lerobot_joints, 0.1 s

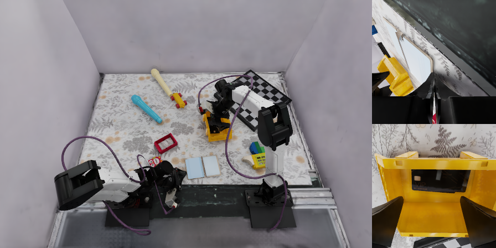R joints 23 120 96 -61 -23 -73, 366 -108 64, -7 39 -92, 99 14 -2, 92. L joints -65 65 4 17 13 102, 111 63 11, 11 -73 -67, -9 66 -74, 0. Camera -195 54 953, 53 0 -85, -1 -100 -1
{"right_j1.pos": 23.2, "right_j2.pos": 119.9, "right_j3.pos": 96.2, "right_j4.pos": -60.8, "right_j5.pos": -23.4, "right_j6.pos": -73.2, "right_grip.pos": 100, "left_j1.pos": -64.5, "left_j2.pos": 64.5, "left_j3.pos": 4.2, "left_j4.pos": 17.0, "left_j5.pos": 13.0, "left_j6.pos": 102.2, "left_grip.pos": 0}

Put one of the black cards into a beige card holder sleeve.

{"right_j1.pos": 25.1, "right_j2.pos": 121.3, "right_j3.pos": 95.2, "right_j4.pos": -58.3, "right_j5.pos": -18.5, "right_j6.pos": -68.9, "right_grip.pos": 100, "left_j1.pos": -64.4, "left_j2.pos": 64.8, "left_j3.pos": 4.3, "left_j4.pos": 16.7, "left_j5.pos": 13.2, "left_j6.pos": 102.3, "left_grip.pos": 0}
